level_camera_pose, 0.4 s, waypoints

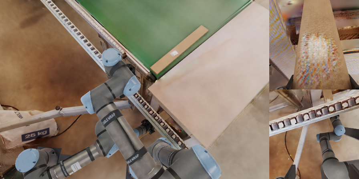R -92 837 372, 0 100 -1, 40 0 -92, 87. L 166 1578 334, 58 71 41, 57 0 -82, 82. Camera 1606, 0 91 41, 100 0 0
R477709343500600499540500408087 L542894333558571541557500418082

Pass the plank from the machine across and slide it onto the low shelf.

R477709343500600499540499408088 L547895337558571541558500418043
